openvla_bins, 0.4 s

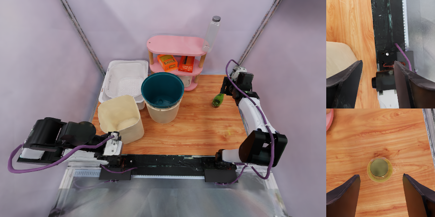R 402 -121 806, 15 -42 90, 98 15 -10, 59. L -178 168 526, 71 37 60, -11 90 -43, 44. Camera 859, -2 -51 -86

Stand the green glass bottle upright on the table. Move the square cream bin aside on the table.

128 128 128 128 128 128 178 108 98 145 131 79 39 135
